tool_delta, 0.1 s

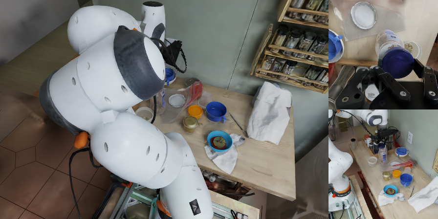R -45 630 695, -2 100 -1, -26 -2 -97, 64. Camera 854, 0 77 64, 100 0 0

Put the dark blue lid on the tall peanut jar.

R502494502502501500460
